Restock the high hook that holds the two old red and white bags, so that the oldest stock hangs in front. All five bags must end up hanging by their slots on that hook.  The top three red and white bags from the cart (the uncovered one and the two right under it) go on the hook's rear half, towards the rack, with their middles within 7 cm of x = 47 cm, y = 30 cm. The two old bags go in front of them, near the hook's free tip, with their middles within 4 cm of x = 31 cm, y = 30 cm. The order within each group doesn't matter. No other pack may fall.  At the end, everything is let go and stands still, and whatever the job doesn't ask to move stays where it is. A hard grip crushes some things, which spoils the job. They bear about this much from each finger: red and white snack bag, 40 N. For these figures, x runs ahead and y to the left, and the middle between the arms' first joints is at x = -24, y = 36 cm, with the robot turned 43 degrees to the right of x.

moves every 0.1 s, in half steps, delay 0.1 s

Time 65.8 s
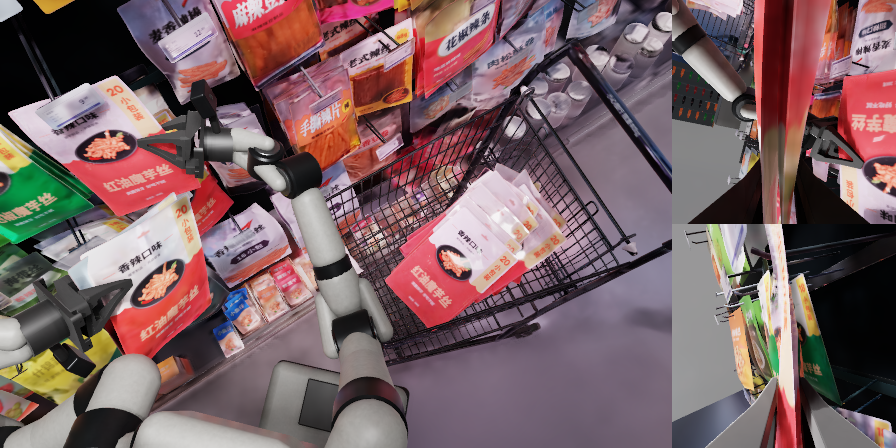C568 R398660348405468495485530594013e481704275 L401662294558552563420522556016e342697232

R485496507511502502500
R486496509513502501500
R486498509511502502500
R487496505509502502500
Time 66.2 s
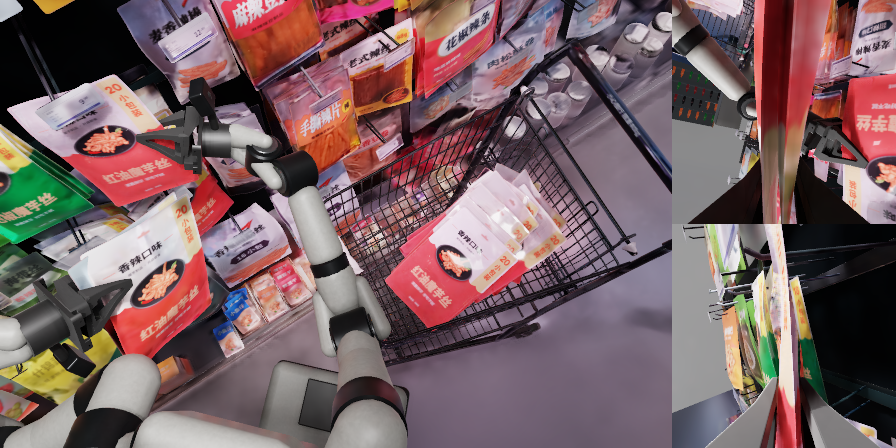C568 R397660351406468496487524596013e480703276 L401662294558552563420522556016e342697232

R487498505507502503500
R487498507507500503500
R486496509509500502500
R486496509508502500500
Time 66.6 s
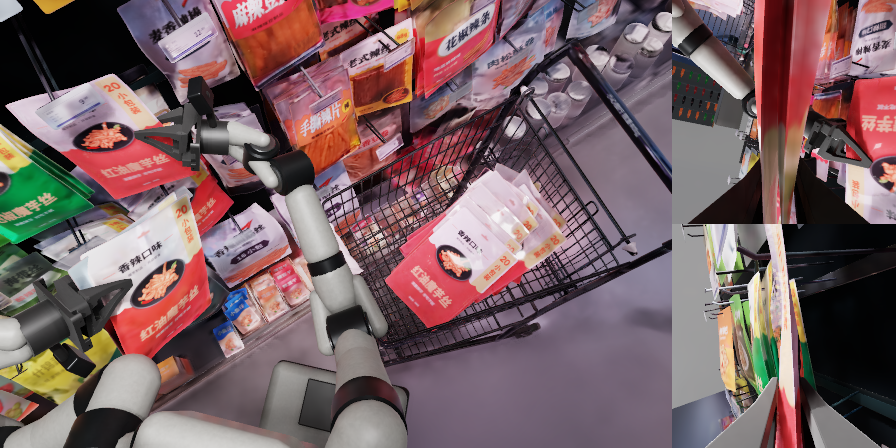C568 R396661352406466496488520597013e479702276 L401662294558552563420522556016e342697232

R486496509506502501500
R489496507506502501500
R489496507507500503500
R488498509507500503500
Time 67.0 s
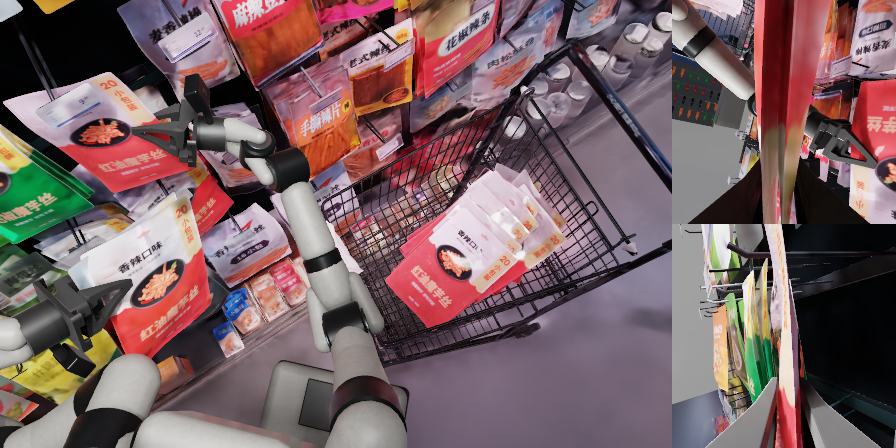C568 R394661354406466496489517598013e477701277 L401662294558552563420522556016e342697232

R486496511506502501500
R489496513506502501500
R491498512506502501500
R492496510
